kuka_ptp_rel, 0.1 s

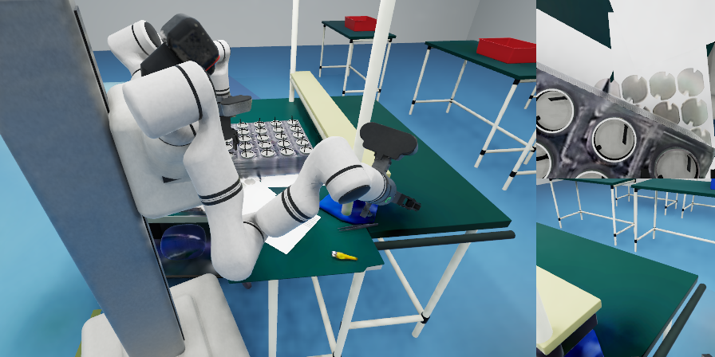R joints 12 115 -44 -115 -130 -93 147, 426 -314 204, 77 24 -58, 30 -95 0, 62. L joints -31 -74 112 128 108 105 -163, 206 241 107, 0 0 -100, -100 -10 0, 62. Camera -70 -654 629, 36 73 -58, 90 -44 0

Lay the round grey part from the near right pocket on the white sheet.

L: PTP_REL {A1 0.01, A2 -0.22, A3 0.20, A4 -0.19, A5 0.23, A6 -0.10, A7 0.06}
